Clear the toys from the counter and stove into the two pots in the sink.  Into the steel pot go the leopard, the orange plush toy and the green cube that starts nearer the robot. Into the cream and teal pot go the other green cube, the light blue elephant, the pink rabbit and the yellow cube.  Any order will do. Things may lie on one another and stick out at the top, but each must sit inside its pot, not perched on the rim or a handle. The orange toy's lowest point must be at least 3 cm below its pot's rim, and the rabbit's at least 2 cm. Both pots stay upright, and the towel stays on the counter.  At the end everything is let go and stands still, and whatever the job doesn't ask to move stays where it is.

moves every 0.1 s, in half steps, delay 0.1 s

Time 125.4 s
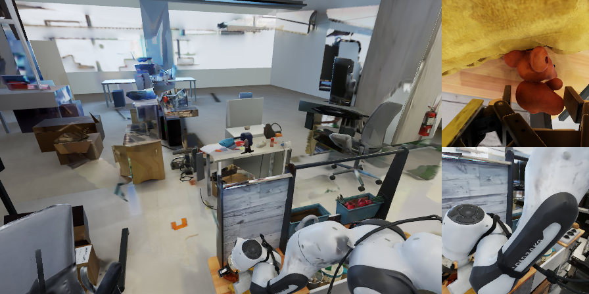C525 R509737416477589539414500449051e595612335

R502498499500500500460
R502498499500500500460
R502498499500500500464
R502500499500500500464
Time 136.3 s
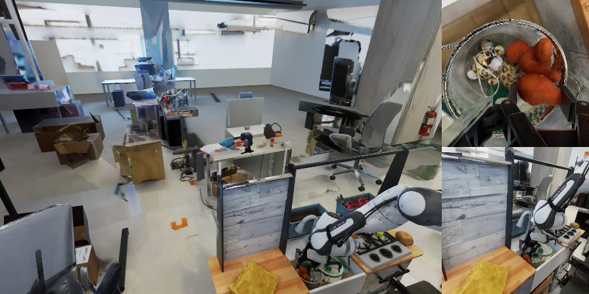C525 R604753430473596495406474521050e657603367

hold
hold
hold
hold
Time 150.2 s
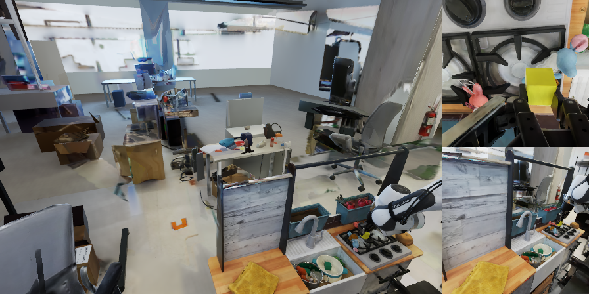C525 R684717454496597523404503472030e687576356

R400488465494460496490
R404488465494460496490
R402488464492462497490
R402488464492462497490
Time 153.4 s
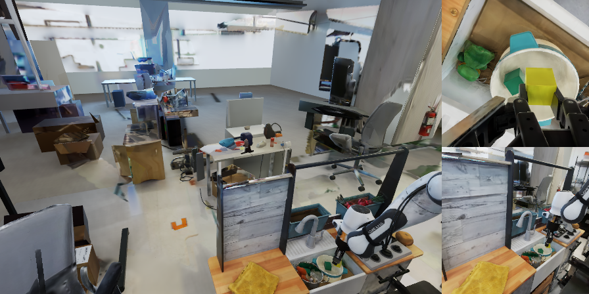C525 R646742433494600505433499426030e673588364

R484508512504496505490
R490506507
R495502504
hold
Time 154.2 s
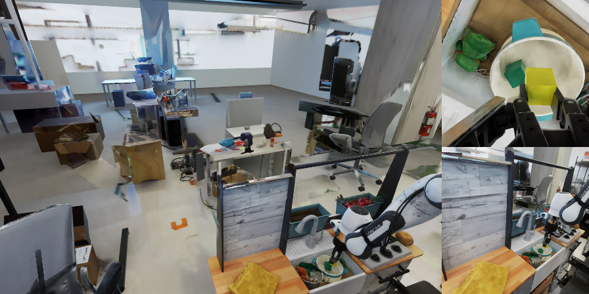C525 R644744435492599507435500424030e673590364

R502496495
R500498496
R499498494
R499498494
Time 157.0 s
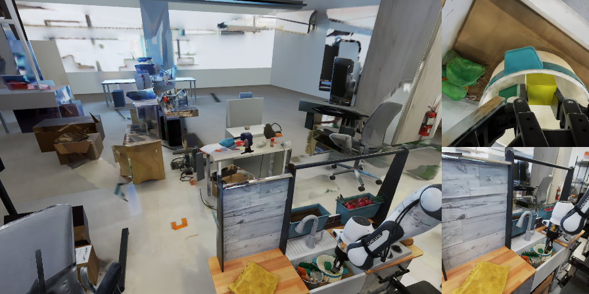C525 R646756431491599506434498425030e674600366

R502512508
R498508505
R497502504
hold
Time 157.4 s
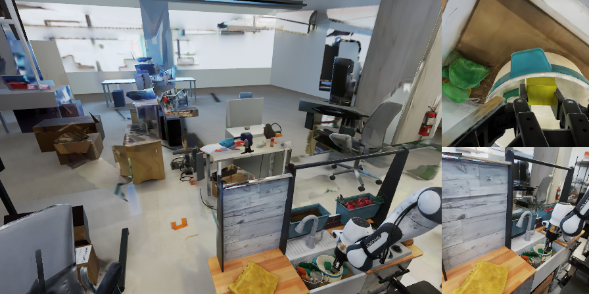C525 R647758432492599507435500424030e673602366

R500496500
R504496498
R503496496
R503496496
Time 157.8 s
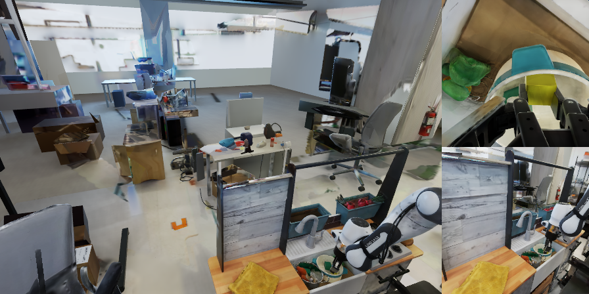C525 R647758433492599507435500424030e673603366

R500496496
R500496496
R500496496
R500496496
R500496496499500498514
R500496496499500498508
R500496496499500498508
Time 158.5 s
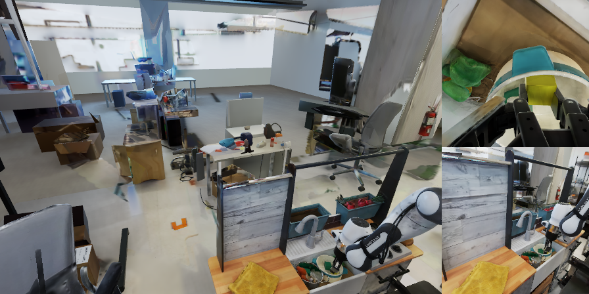C525 R647758433492599507435500424036e673603366

R500496496
R500496496
R501496497
hold
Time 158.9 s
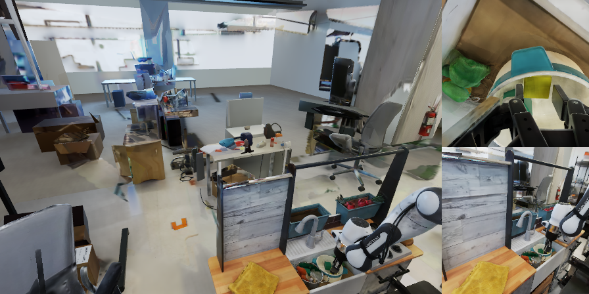C525 R647758432492599507435500424037e673602366

hold
hold
hold
hold
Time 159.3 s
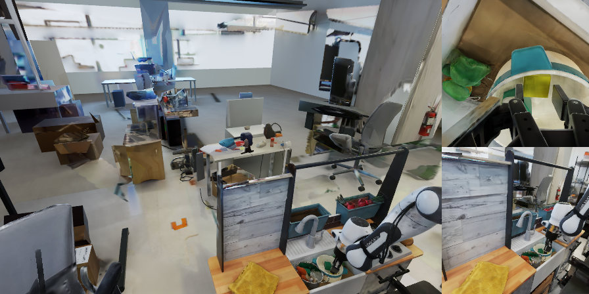C525 R647757432493600507435500424037e672600366

hold
R500470500
R500438500
R500394500
R499360498
R505340497
R515332495
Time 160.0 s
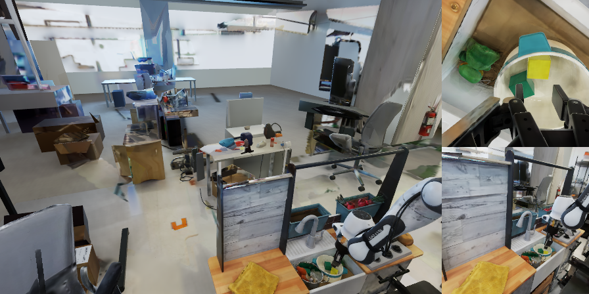C525 R647742435494599509435502424037e673589364

R530356497493508503500
R538384502491516504500
R536424501487526506500
R525456502486536507500
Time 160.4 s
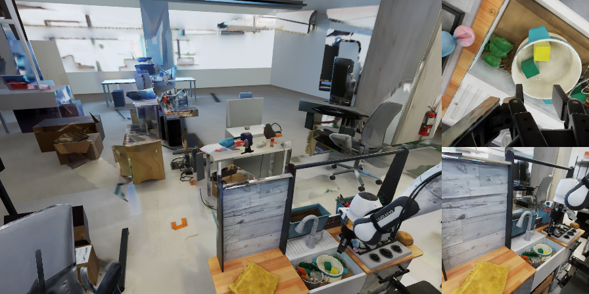C525 R653723437495600507430501429037e676574359

R515476504486542507500
R511484510486546507500
R513486518485548505500
R517486527485548505500
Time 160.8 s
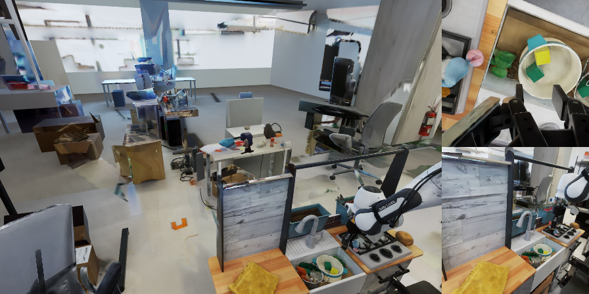C525 R657720436495600501416496446037e677571357

R520488533486550504500
R521490535486550504500
R525496535486550504500
R528500536486550504500
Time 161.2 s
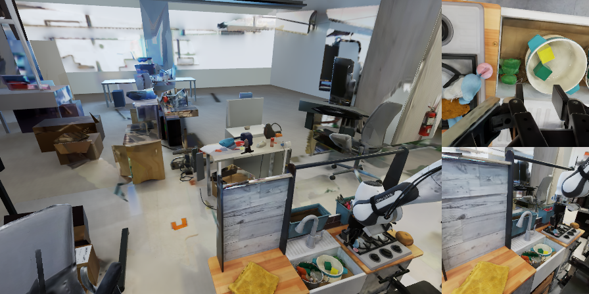C525 R660717439494600496405493469037e678571357

R536506543486548504500
R541512549486548504500
R543518555486550504500
R544524557485550505500
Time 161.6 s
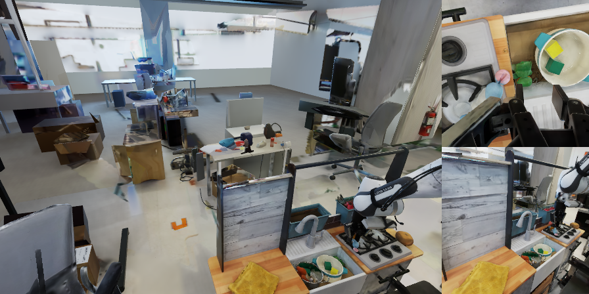C525 R668715442493599491400492494037e678573358

R541526554485550505500
R535528552486548504500
R521526545491534504500
R517528541492534506500
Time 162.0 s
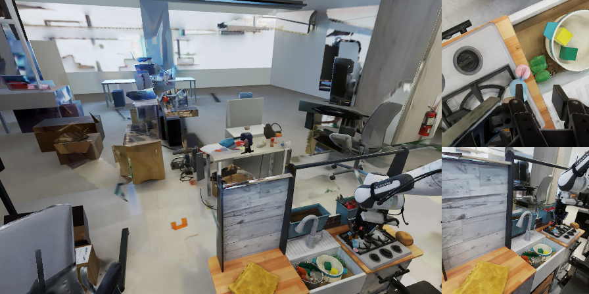C525 R675715447491599486402493518037e679579360

R512526536490534507500
R510524531492530506500
R510524531492532506500
R509524529492534506500
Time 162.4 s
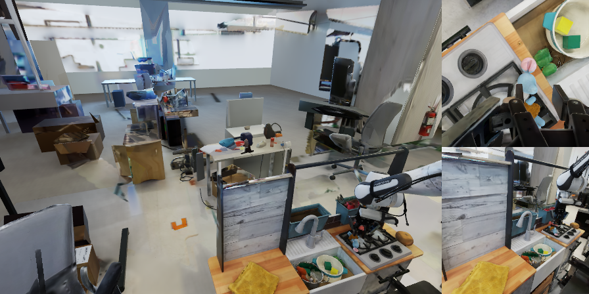C525 R677716449488598484406494533037e679583361

R507524525492532506500
R507528523489532505500
R506532522489534505500
R501532522492530506500
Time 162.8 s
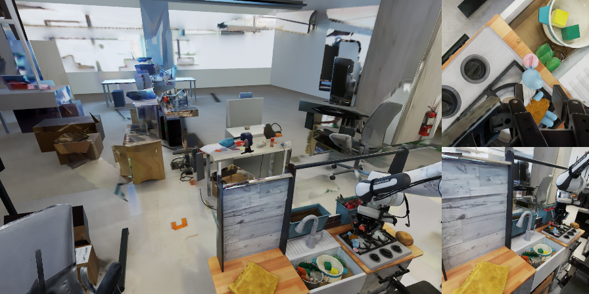C525 R679717450485597482413496549037e679587362

R499530521494520507500
R497526517496512506500
R496522515498506505500
R495518513498504505500
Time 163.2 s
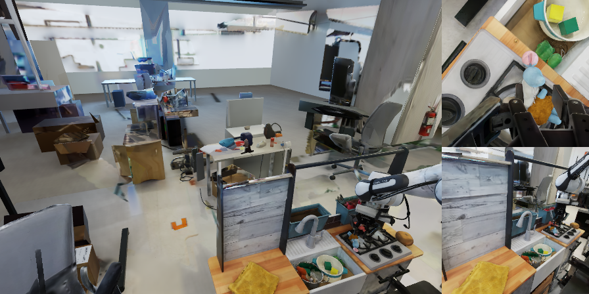C525 R680718451484597481417497555037e679590363

R494516511501502506500
R497514512
R501508513
R504500514
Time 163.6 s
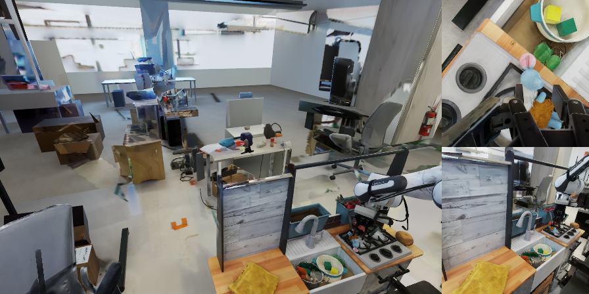C525 R679721452482596480418496557037e679593363

R504494509
R503494505
R502494499
R500498496
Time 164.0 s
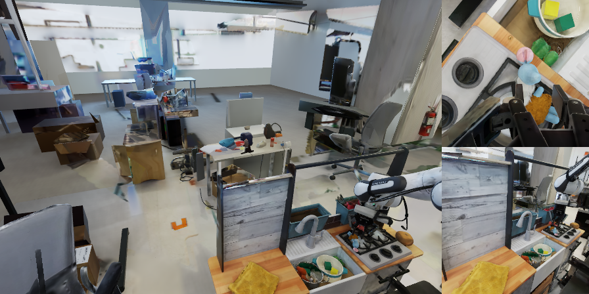C525 R679721453481597482418495556037e679594364

R500498496
R500498496
R500498496
R500498496
R500498496
R500498496
R500498496
R500498496
R498498496
R498498496
R499498498
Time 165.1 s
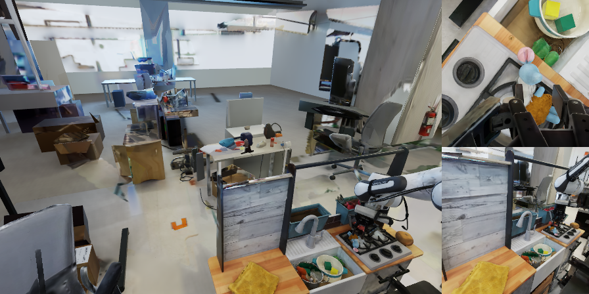C525 R679721453481596481417495556037e680594364

hold
R499496498
R500496500
R499516494500504500523
R500534491500508500523
R500536491500508500520
R498544496502508499511
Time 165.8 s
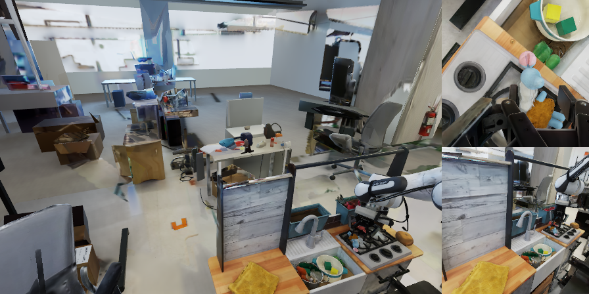C525 R679722451480596480418495557059e680594364

R496546502501506497500
R495548504503506496500
R495546509503506496500
R496544511503506496500
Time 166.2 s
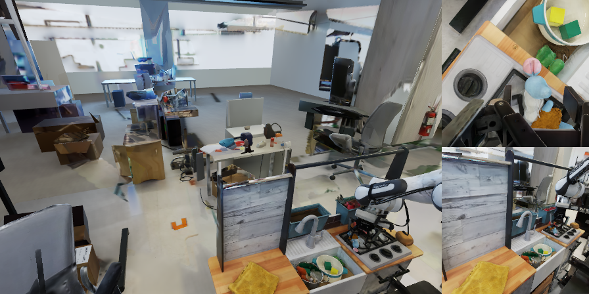C525 R679726449480596480418495557061e680595364

R496540511503506496500
R495538513505506496500
R496538515505506496500
R496534515503504496500
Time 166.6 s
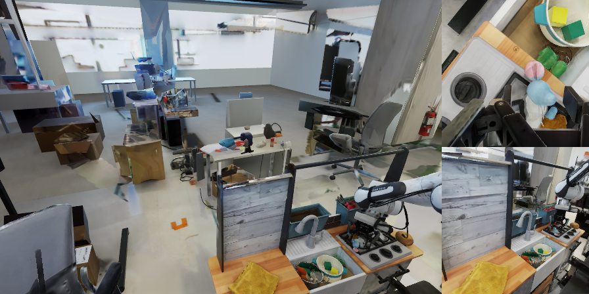C525 R678729448480596480419495558061e680597364

R496530515503504496500
R497524517503504496500
R498522519505504496500
R499520521505504496500
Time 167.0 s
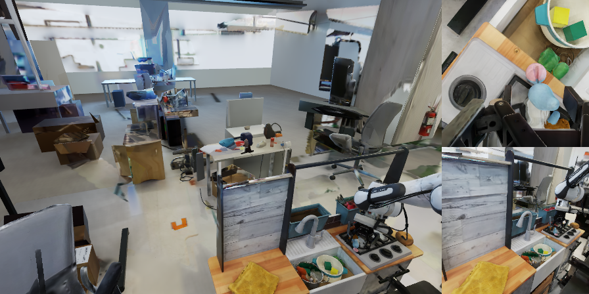C525 R678731447479596480419495558061e680598364

R499520521505504496500
R499518516503504496500
R500514513
R502510510
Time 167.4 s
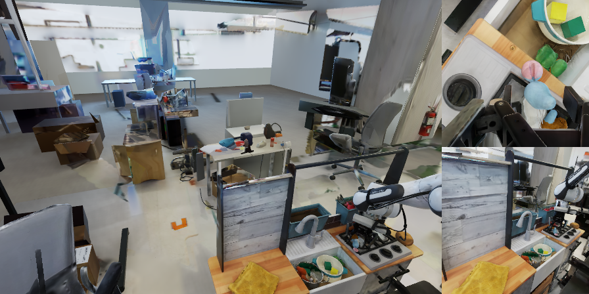C525 R677733449480596482419495559061e680599364

R505504506
R505500502
R504496500
R501496497
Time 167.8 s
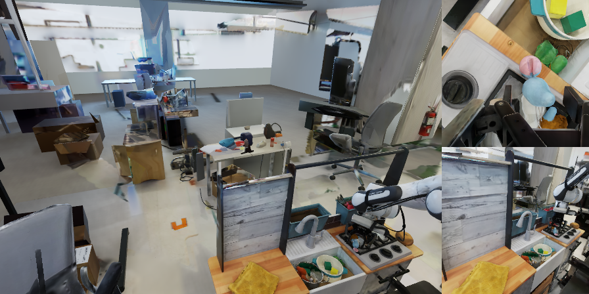C525 R678734450481597482420495559061e679601364

R500496496
R498498496
R497498495
R497498495
R497498495
R497498495
R497498495
R497498495498500501460
R500498496498500501460
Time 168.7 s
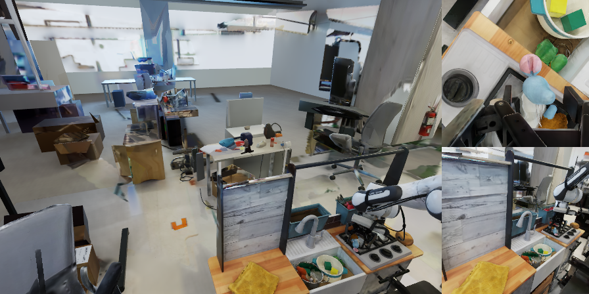C525 R678733451481597482420495559058e679601364

R500498496498500501460
R500498496498500501460
R499498498500500500462
R500498500500500500472
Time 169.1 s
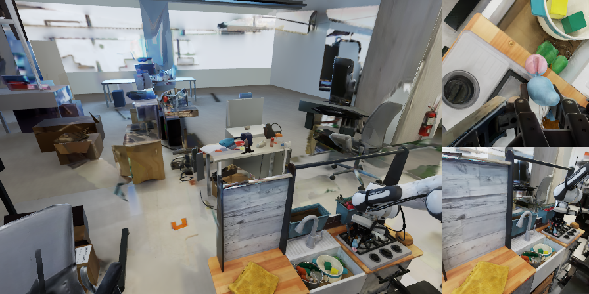C525 R678733450481596482420495559019e679601364

R500498500500500500482
R500498500500500500483
R500498500500500500483
R500498500500500500483
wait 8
R506466504
R511434510
R499422503505496497490
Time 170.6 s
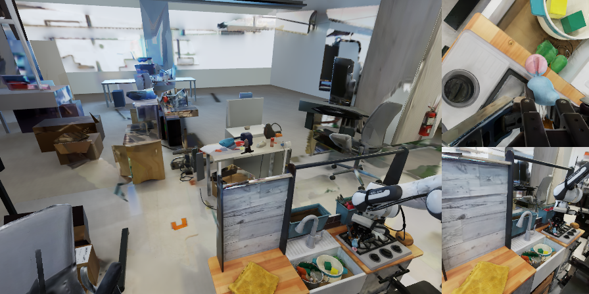C525 R678731451481596482420495559018e679598364

R486420493508492494490
R465438477514486491490
R453458469518482487490
R438476456522480485490
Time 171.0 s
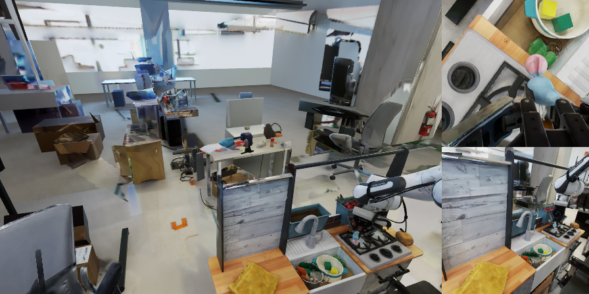C525 R675720452484598487417494556018e677588363

R428484450524478485490
R423488443523480483490
R421488440523480483490
R447488452517486485490
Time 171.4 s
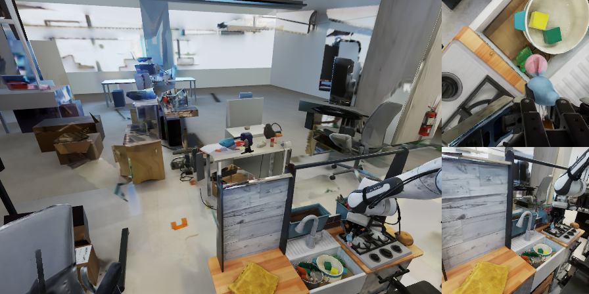C525 R662720446491600496412494546018e672577361

R454490458517486485490
R459492464522484485490
R458500467524482485490
R452508467525482484490
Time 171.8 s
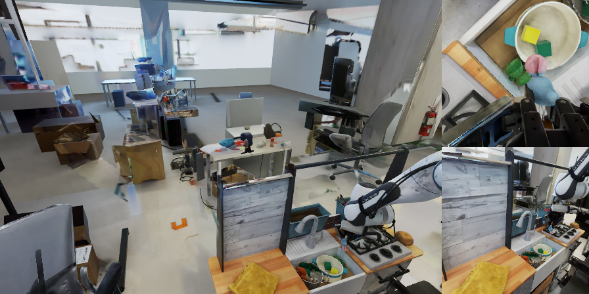C525 R654720440497600504408496539018e664571359

R453514469525480484490
R455520475525480484490
R457536478520484486490
R458552482515488491490
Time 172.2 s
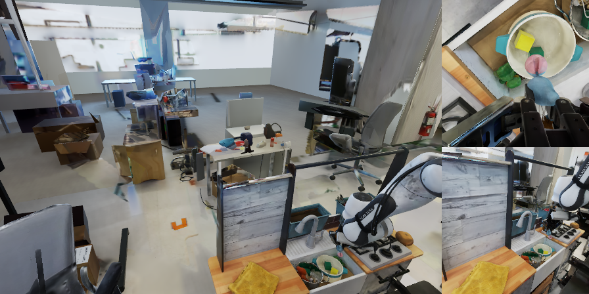C525 R646723435504599514405499531018e654570359

R462560489513492494490
R476570500509494496490
R488570508508494498490
R495564518508496498490
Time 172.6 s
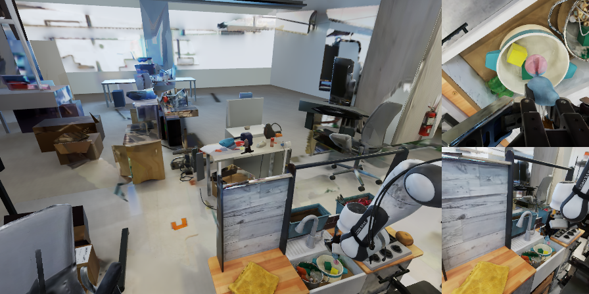C525 R641731430505598516404501528018e646574359

R498556525508496498490
R497548528508496498490
R493542528506496499490
R491538528506496499490
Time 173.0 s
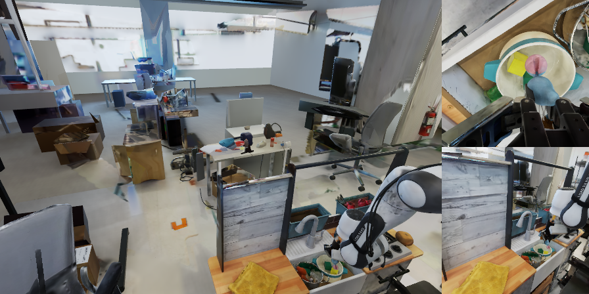C525 R642736429506598517404501528018e645579361

R490536527506496499490
R492536526506498499490
R491536524506498499490
R491530524506498499490
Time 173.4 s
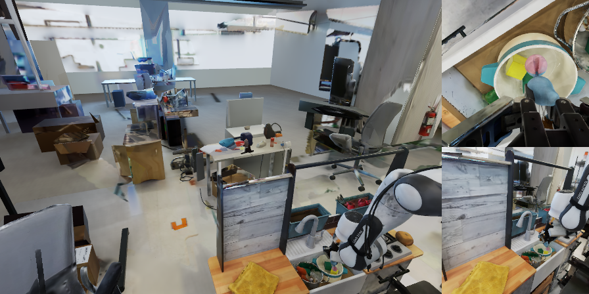C525 R641739430506598517404501528018e644582362

R493524523506496499490
R494520525506496499490
R496516524506496499490
R496516524506496499490
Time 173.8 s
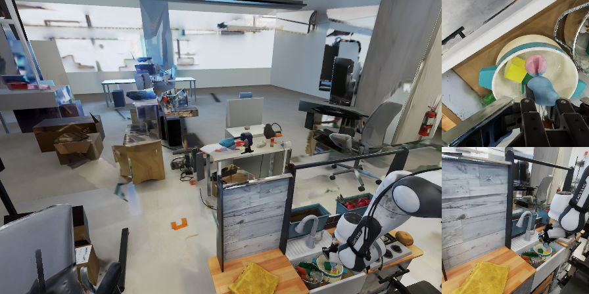C525 R641741430506598517404501528018e644583362

R495516522506496499490
R496514520506496499490
R497512512
R499508507
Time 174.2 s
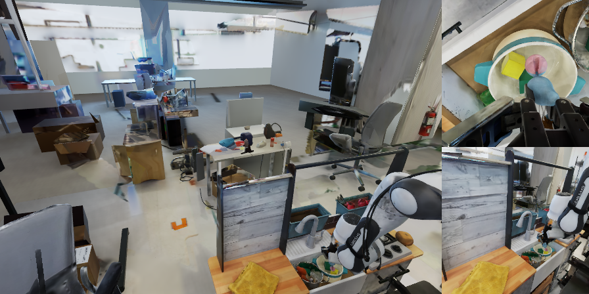C525 R640742432506598519404500527018e643585363

hold
hold
R502494499
R501494497
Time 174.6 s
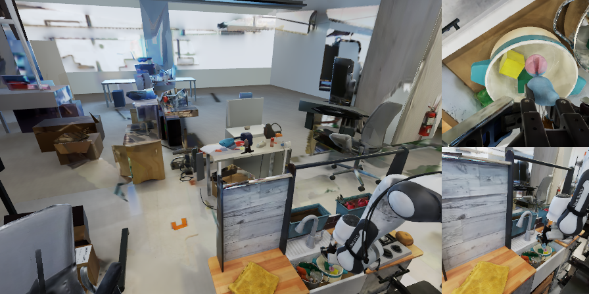C525 R640743433506598520404500526018e643587363

R500496496
R500496496
R500496496
R500496496
R500496496
R500496496
R500518496
R500536496
R501540497
R500550500
R497552508
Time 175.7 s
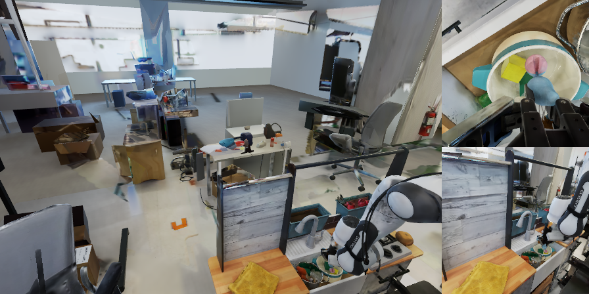C525 R641746431506598519404501526018e643589363

R497552512
R498548514
R498542514
R498538514
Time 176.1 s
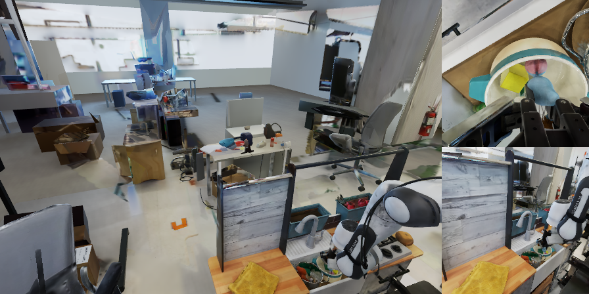C525 R641751431506598519403501526018e642593364

R498536514
R498536514
R499534512
R499528512
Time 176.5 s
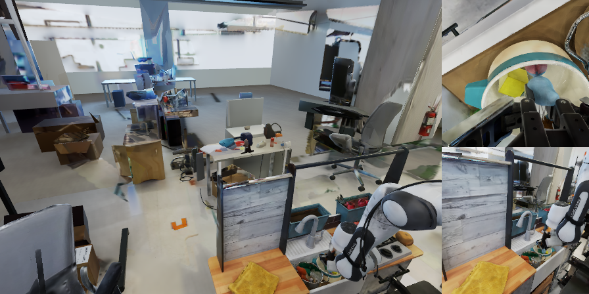C525 R640754431506598519403501525018e642596365

R499524512
R499518512
R499516512
R500514509
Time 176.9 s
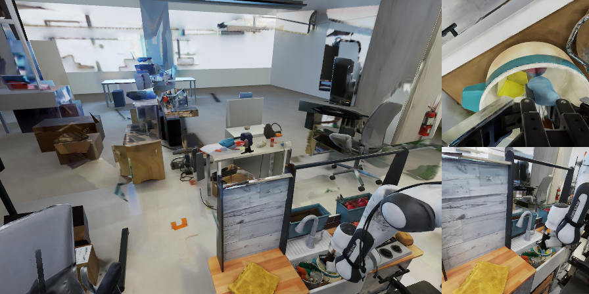C525 R640755432506598519403501525018e642597365

R500514509
R499514507
R501512506
R500506504
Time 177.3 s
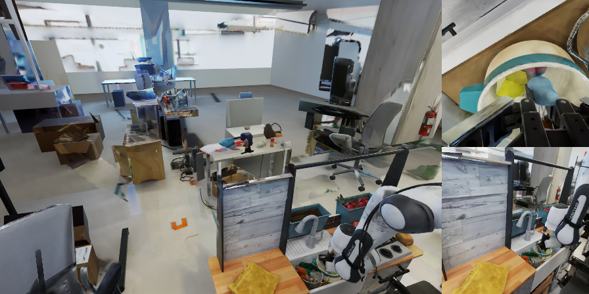C525 R640756433506598520404500526018e642599365

hold
hold
hold
hold
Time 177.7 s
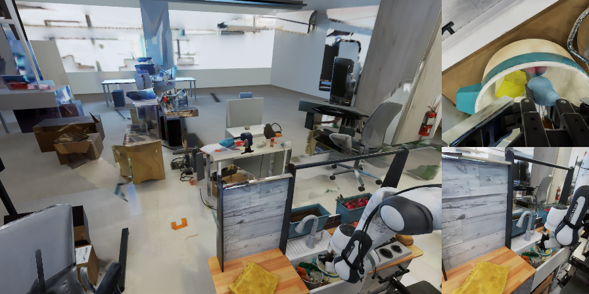C525 R640757433506598520404500527018e642600365

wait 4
R498498496498500501520
R498498496498500501520
R498498496498500501520
R498500496498500501511
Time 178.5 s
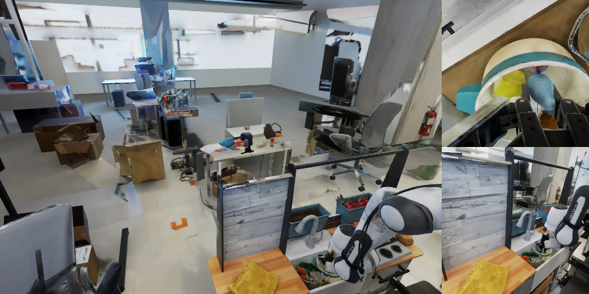C525 R640757433506598520404500527035e642600365

hold
hold
hold
hold
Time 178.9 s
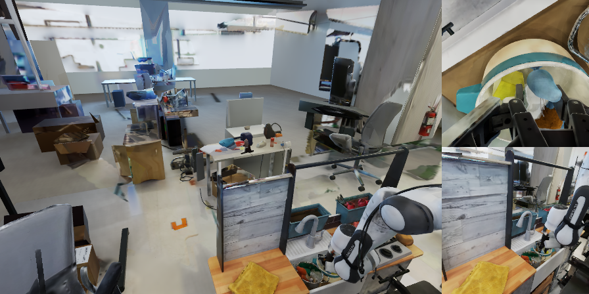C525 R640757433505598520404500527038e643600365

hold
hold
hold
hold
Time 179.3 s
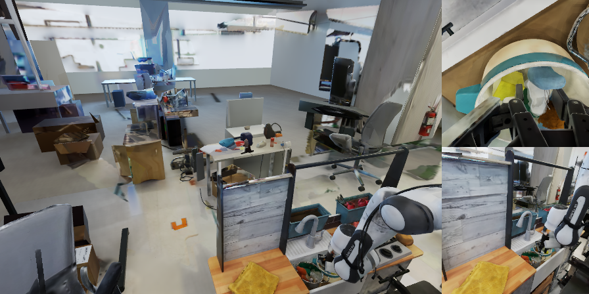C525 R640757433505598520404500527038e643599365

R501464497
R502430499
R507386501
R513350500
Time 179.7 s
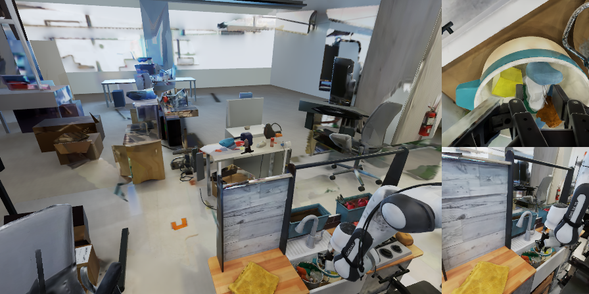C525 R640752434505598520404499527038e643594364

R537340509501498497500
R558342515502494499500
R574378521504486500500
R584412525506482499500
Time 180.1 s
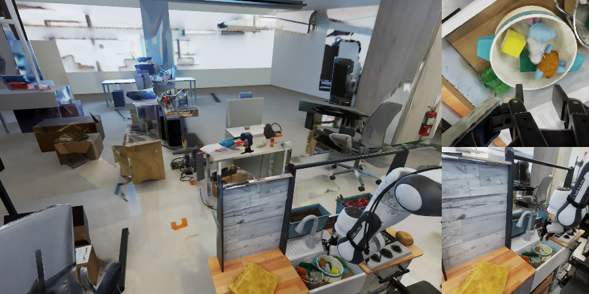C525 R645731439505597522403500524038e648580362

R586442528509478500500
R559470517506484499500
R551482525509484500500
R552488535512482501500
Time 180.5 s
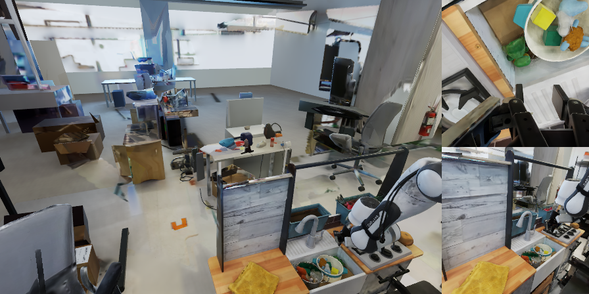C525 R658724443504597524401500516038e659574360

R560490549513480500500
R553492548512486501500
R561496555514486502500
R564504561514484502500
